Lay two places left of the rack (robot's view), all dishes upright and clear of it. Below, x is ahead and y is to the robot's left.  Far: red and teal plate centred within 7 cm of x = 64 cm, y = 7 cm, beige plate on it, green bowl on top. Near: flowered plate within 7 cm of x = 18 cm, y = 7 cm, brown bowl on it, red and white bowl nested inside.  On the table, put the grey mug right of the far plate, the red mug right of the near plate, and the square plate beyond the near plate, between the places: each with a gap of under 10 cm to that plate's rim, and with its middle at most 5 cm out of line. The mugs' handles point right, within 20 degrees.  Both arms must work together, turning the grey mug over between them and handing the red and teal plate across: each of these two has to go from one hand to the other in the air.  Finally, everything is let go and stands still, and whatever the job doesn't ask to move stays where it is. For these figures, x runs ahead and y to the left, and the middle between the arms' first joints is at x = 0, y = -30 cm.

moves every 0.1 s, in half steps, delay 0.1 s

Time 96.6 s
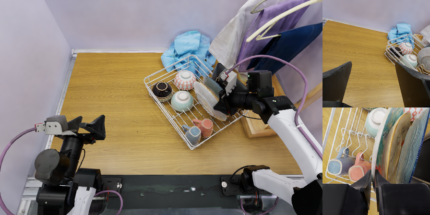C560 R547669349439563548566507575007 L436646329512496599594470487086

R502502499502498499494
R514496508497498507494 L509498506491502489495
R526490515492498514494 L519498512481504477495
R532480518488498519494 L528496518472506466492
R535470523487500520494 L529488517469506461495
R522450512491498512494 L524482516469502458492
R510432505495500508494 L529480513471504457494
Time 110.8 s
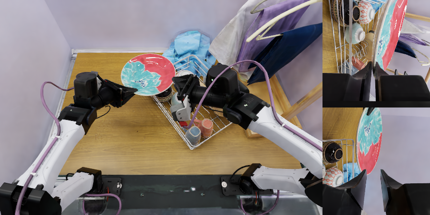C560 R505638353417536542472407523026 L470654360553543573523410536006

R560562487450524495500 L425520572503468498495
R556568489447526498500 L430516569506470499495
R553572491445526499500 L431516568508472498495
R555570490443528500500 L428518570508470498495
R554566488444528501500 L429516572508470498495
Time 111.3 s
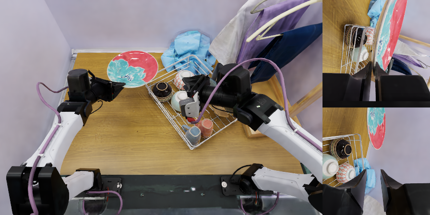C560 R513638352419538545480410539026 L456661372538546580518411543006

R554564485444528501500 L426516571508470498495
R553562486444528501500 L426512571508468498495
R553560486444528501500 L426506574510468496495
R553558486444528501495 L425498577512466497495
R553552486445526503495 L423488580514466496495
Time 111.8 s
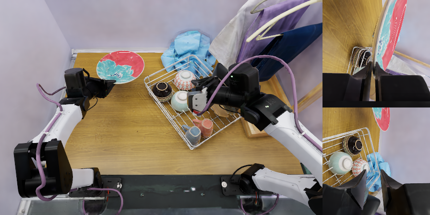C560 R521640351422541547492419557026 L443671383524550583513414549006

R552544485448526504500 L421482582517466497495
R551538483449526505500 L418478584518464496495
R551536480450526507500 L418480584517464497495
R550536478450526507500 L419482583517464497495
R551540480448528506500 L421492582517466497495
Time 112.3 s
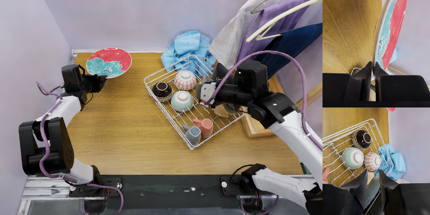C560 R528642351426545549504430572022 L431677395510551585507414551006

R550542478446528507500 L423498578517466497495
R546542479448526506500 L429500572517468497495
R549548477444528509500 L438510567517472497495
R551550476442528510500 L446518564518476498495
R546546476449526508500 L457508557520480497495
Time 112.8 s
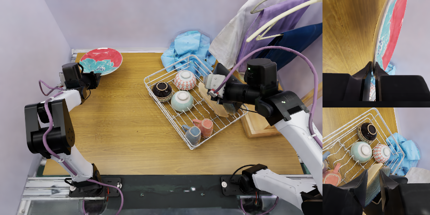C560 R536644350429549550519445581022 L420686405498553585501415553006

R547550473445526510500 L466516552520482497495
R546552472444526511500 L471520548521486496495
R540548473448524511500 L474504546522488498495
R542552472445524510500 L477512547522488498495
R539556471446524512500 L478512544522488498495
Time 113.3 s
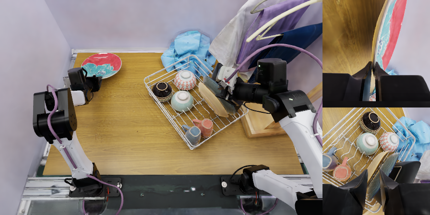C560 R544647350432552551535462586022 L418700410495554584499416554006

R537556472447522509500 L479500546524488497495
R540558473444524511500 L481482538522488498495
R535562469444522511500 L482472525517490497495
R538560470445522513500 L484470517514490496495
R525550468452516510500 L484470517514490496495
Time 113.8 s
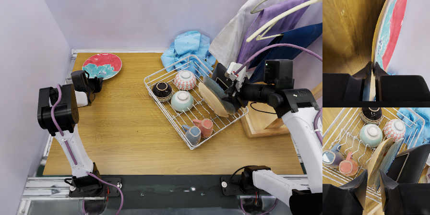C560 R551652350435556551547478585022 L417706414494551586500414551006

R518546468454514509500 L484470517514490496495
R513546468456512508500 L484470517514490496495
R516546469456514508500 L486470516512490497495
R519544470459514509500 L488474512511492498495
R519542470459514509500 L491480508509494499495
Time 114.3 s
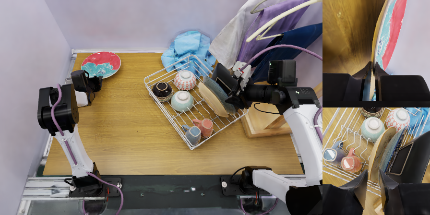C560 R555654349435559549553489584022 L416704416492548587497412548006

R516542469459514509500 L494486506
R513542468459512509500 L497490502
R507538470462510507500 L498494501
R504534469466508507500 L500494500
R500532469468506506500 L502496499
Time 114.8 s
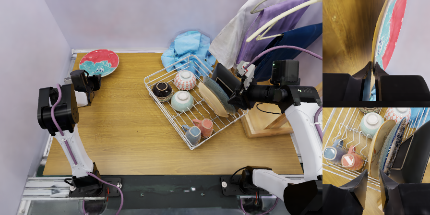C560 R558656349436560549557495582022 L415702416490546588495411546006

R501530471468506506500 L502496499
R501530471470506504500 L502496499
R501530471470506504500
R500526474473504505500
R501520476479504504500 L502496499
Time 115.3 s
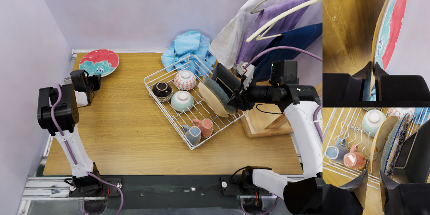C560 R558658348436562546558501581022 L415702416490546588495411546006

R500512481485502502500
R499504487493500500500
R499500494
hold
R499496503
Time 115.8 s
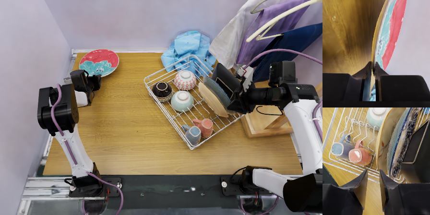C560 R558660345436565541560509580022 L415702416490546588495411546006

R499496503
R499496503
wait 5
R496512512501502502500 L500516500
R490526522 L500534500
R480540529 L502542499
R470558528 L502552499
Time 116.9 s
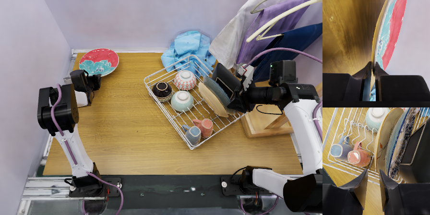C560 R557660346436564543560507580022 L415701417490544589496410544006

R478554521 L501560494494500499495
R482548520497506499500 L502566492489500497495
R487542520499508498500 L504566491489500497495
R484544517498506497500 L502562492492500498495
R490538513498506497500 L502556492492500498495
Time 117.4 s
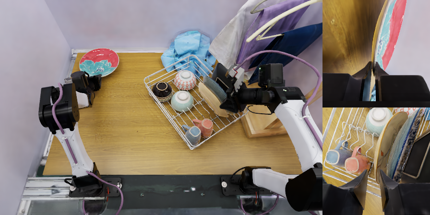C560 R552666349434563542559508581022 L415704417490542590496409542006

R492534514498506497500 L502552492492500498495
R496534512498506497500 L502548492492500498495
R492538510496506498500 L502546492492500498495
R494540509496506498500 L502546492492500498495
R492538510496506498500 L502548492492500498495
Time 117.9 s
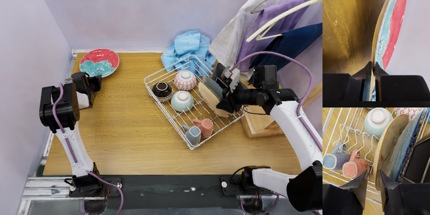C560 R550669351435563543559506580022 L415705418490542590496409542006

R494536509496504498500 L502544492492500498495
R497532507496504498500 L502532492492500498495
R499528503496504498500 L501514494
R501526502495504496500 L501514494494500499495
R503526501495504496500 L501514494494500499495
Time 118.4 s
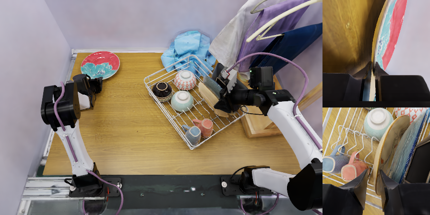C560 R549671352435562543560507580022 L415709417490543590496410543006

R503524501495504496500 L501512494
R503524501496504498500 L501512494
R504522502 L501512494
R504516502 L501512494
R504506507 L501512494
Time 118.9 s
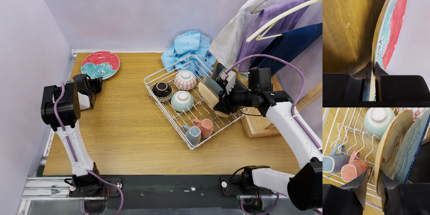C560 R548673351436564542560509579021 L415709417490543590496410543006

R504502507 L501512494
R501500506 L501512494
R501498506 L501512494
R500498504 L501512494
L501512494
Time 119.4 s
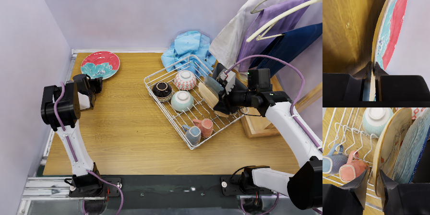C560 R549674352437564543562508578021 L415709417490543590496410543006

L501512494
L501510494
L501510494
L501510494
L501510494
L501510494
L501510494
L501510494
L501510494
L501508497
L501506497
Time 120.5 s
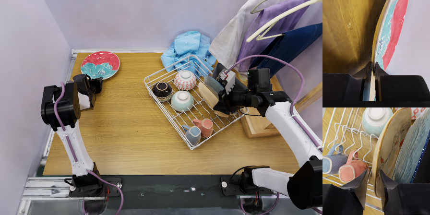C560 R549674352437564543562508578021 L415709417490544589496410544006

R500496500502498499479 L501506497497500499525
R500496500502500499479 L501506497497500499525
R499498498500500500487 L501504497497500499522
R500498496500498500493 L499504498
R501498497500498500493 L499506498
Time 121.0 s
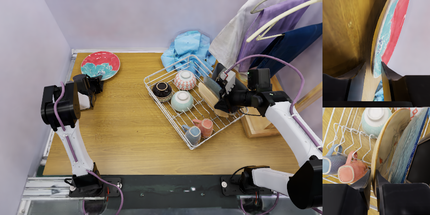C560 R549674352437564544562508578007 L415709417491544589495410544029

R499498498500498500493 L499506498
L499506498
R510490505495498508493 L501494478498500501508
R523484511491498515493 L503482458498500501508
R526470515488496519493 L504470439498500501511
R529456517492498517494 L504460430497500502507
R517436513498500508495 L502416442499500503505
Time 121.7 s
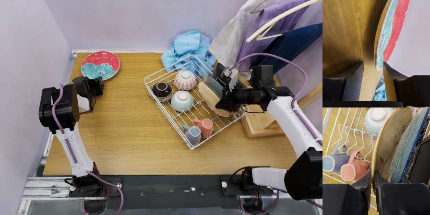C560 R550673353431562538560518578006 L416708411491545589495411545039

R507418507503500505495 L499376456
R494398501510500501495 L501340464507504503500
R484384501513500502495 L505332462507504503500
R472376496516500499495 L522360444498512504500
R464366494519500500495 L535382431492518502500
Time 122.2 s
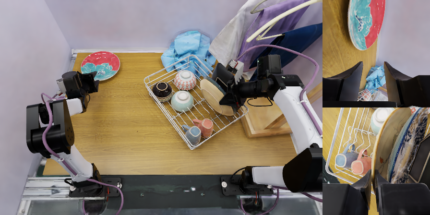C560 R551663351430564533559524577006 L417684402491543590495410543042

R450384484527496498495 L548410428490524504500
R439402474535492495495 L554424431490528504500
R433422464539488495495 L558440434493530504500
R449436475531494500495 L544460454493524504500
R453436484531496500495 L548458452496526505500
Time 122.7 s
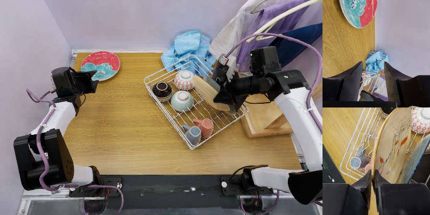C560 R540650345431565532551512585006 L424669389501547588500412547042

R453440492528498497495 L556454449498530504500
R444434490535496492495 L567444440500534504500
R451428493532498499495 L555444456505528504500
R457422503537498503495 L559442454505530504500
R461422510540500504495 L559446452502530503500
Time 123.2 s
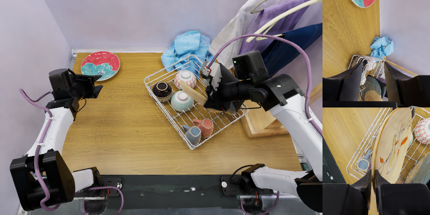C560 R531648338434568531542500591006 L432664379513551585507414550042

R455422511543496502495 L567442440500534504500
R458424512539496506495 L555446452503528505500
R460426522541496510495 L554444450503528505500
R462434533543494509495 L556450447500530504500
R457436536547490508495 L566448436499534503500
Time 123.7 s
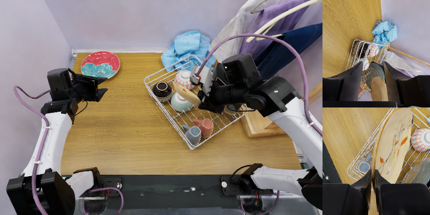C560 R525645335436569533535488593006 L440658370524552582515415550042

R457438533541490510495 L553450449502528503500
R454440536541488510495 L554450446502528503500
R454444540543488509495 L556452442502530503500
R447446540546484507495 L564448432499534503500
R455442537542488512495 L551452445501528502500
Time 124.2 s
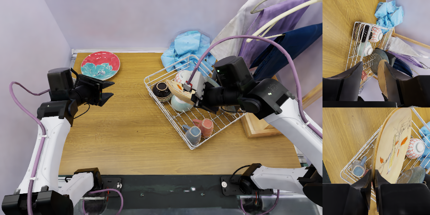C560 R520645336436569535524475594006 L450652360536555576523416550042

R453444538542488512495 L551450442501528502500
R454446540543488509495 L553454441501528502500
R448452541545484508495 L563450431499532503500
R455454537539488509495 L550454444503526501500
R451456542545484508495 L529466463504518502500
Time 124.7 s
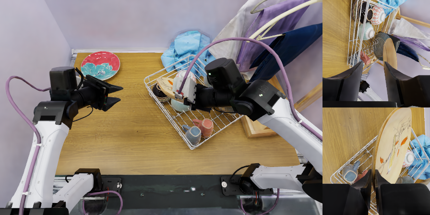C560 R515645337435567535511462592006 L459645350547557568531418548042

R447458544549480507495 L512482481503510501500
R439466549554472504495 L508488490503508501500
R436472556558468502495 L509482495506508501500
R438476559558466502495 L508480498507506500500
R439474561560464503495 L507482500507506500500
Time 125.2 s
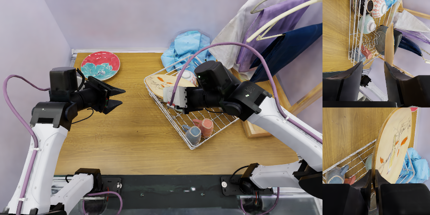C560 R509648341434566535492447585006 L461643346549557565533418547042

R439470561560460505495 L507488500504504500500
R440468563561458507495 L504494500
R442466562557460509495 L503496501
R448464560553464510495
R453458557550470512495
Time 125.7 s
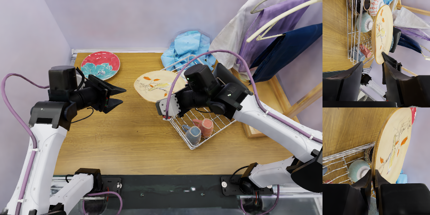C560 R503655348432566531467434567006 L462641346551556565534417545042

R463448546540480515495
R463446539537484517495
R465446535533486520495
R466450537532486518495
R466454537531488516495
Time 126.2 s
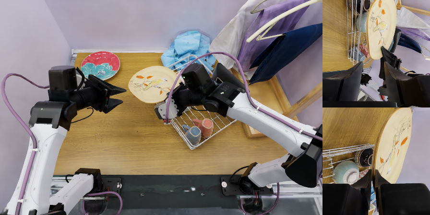C560 R499658352430565530456428553006 L462641346551556565534417545042

R468456536529488517495
R468454536529488517495
R472448534528492518495
R474444530524494520495
R477440528521498522495
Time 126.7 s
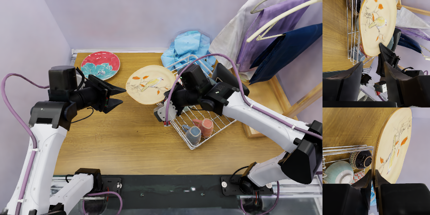C560 R497660354430566529449426545006 L462641346551556565534417545042

R478438525519500523495
R478438525519500523495
R480440524519500523495
R481442523516500523495
R484448519514500519495
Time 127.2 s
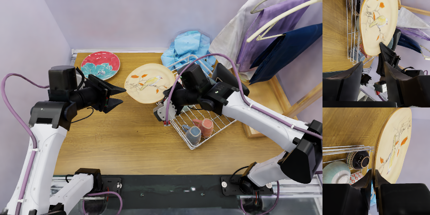C560 R496659355429563530451424543006 L462641346551556565534417544042

R486454516512500516495
R489462509510500513495
R491468505509500511495
R495474503507500507495
R500482500505502504495
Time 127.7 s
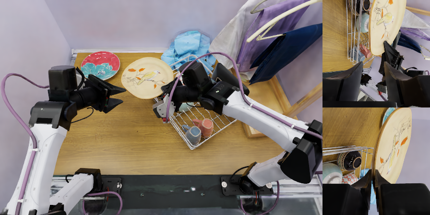C560 R494655358425557533455419539006 L462641346551556566534417544042

R502490499
R503496498
hold
R502506499
R502506499
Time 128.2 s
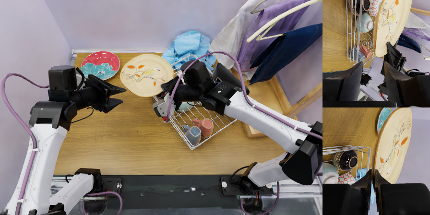C560 R494652358423555534457417537006 L462641346551556566534417544042

R502506499 L512512512506500499500
R503506501 L523522521511498495500
R503506501 L533534534510498496500
R503506501 L532542537505496497500
R503506501 L522528536504494500500
R502506499 L516528537503494501500
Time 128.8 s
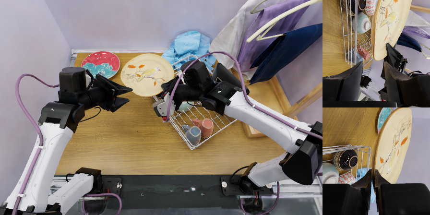C560 R494652358424555535457417537006 L468644349553552567533415540042

R502506499 L511532533500494500500
R502506499 L510536527
R502506499 L504534518
R501506497 L504530514
R501506497 L504528514
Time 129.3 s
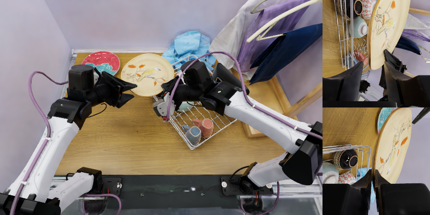C560 R495652358424555535457418537006 L471646354553550568532414538042

R501506497 L506532513
R502504499 L506536513495498503500
L506536513495496503500
L502532508495496503500
L499528506
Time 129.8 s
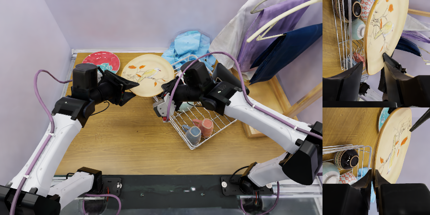C560 R495653358424556535457418538006 L473647357553550569532413538042

L495526503
L496526500
L496528500
L494526499
L496524498
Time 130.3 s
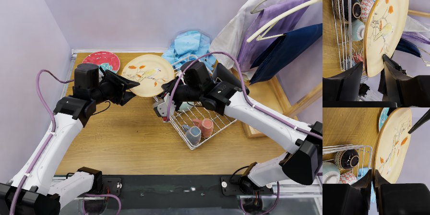C560 R495653358424556535457418538006 L473648357552550569532414539042

L497514499
L498506501
hold
hold
hold
L499500498500500500460
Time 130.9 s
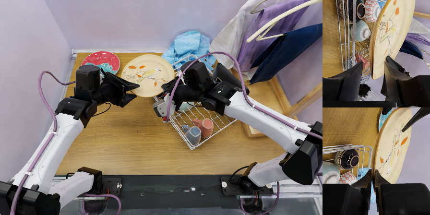C560 R495653358424556535457418538006 L472651357551552569533415540042

L500500500500500500460
L500500500500500500471
R499504498 L501490502502500496495
L499490503502500496495
L501490502502500496495
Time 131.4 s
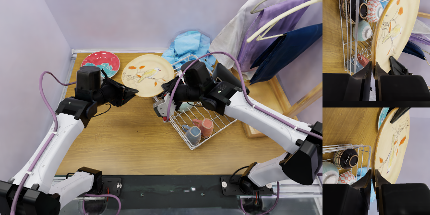C560 R495653358424555535457418537007 L472652357551553568534415541006

L503490501
L504490500
L503490501
L503490501
L503490501
L503490501
L503490501
L504490500
L503490501
L503492501
L504492500
L504492500
L503492501
L503492501
L503492501
L503492501
L503492501
L503492501
L503492501
L503492501
L503492501
L503492501
L503492501
L503492501
L503492501
R499502498498500501520 L503492501
R499502498498500501520 L503494501
R499504498499498498518 L503494501
R509518495495500491500 L496500505507500507495
R513524494495500489500 L491504508507498512495
R513524494495500489500 L488506507507498512495
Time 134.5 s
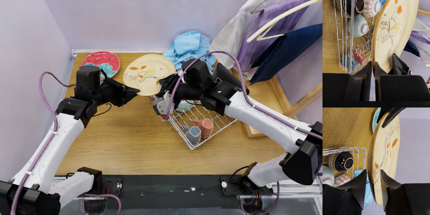C560 R493650359421551535461415535025 L474650356555551566529414543006

R513522494495500489500 L488506507507496512495
R532502483496500490500 L488506507506496510495
R550480471498500492500 L493504504504498507495
R566456462 L493502504
R556456468
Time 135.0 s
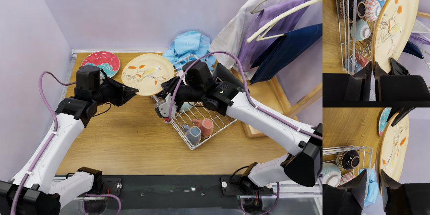C560 R496651355424555533457418538025 L473651357552552568532415541006

R556470480499506506500 L478506518498492501495
R552492489492510510500 L458514538497486499495
R557504493485514514500 L438522555496480500495
R556512496481518519500 L429528567494476499495
R549510500480518524500 L435530566492478498495
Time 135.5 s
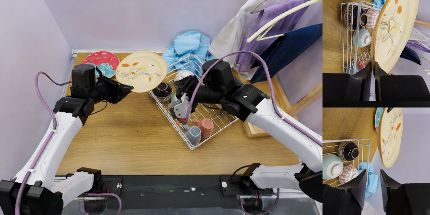C560 R507643351422551537464416540025 L466653362545553572530415543006

R542512503479520527500 L440526563493480497495
R536510509481520530505 L440520563496482498495
R534504510482520532505 L438514567498480497495
R533500512483520534500 L435508570499480498495
R533498512483520534500 L435506570501480497495
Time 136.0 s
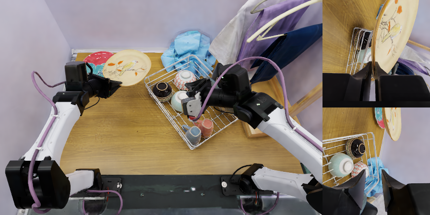C560 R516644350421545541481417552030 L453661374534557575524418552006

R533498512483520534500 L434506571501478497495
R533500512483520534500 L431510571499478498495
R535500511483520534500 L431512571499476498495
R535500511483520534500 L429512572499476498495
R535502511482520532500 L428512570498474497495
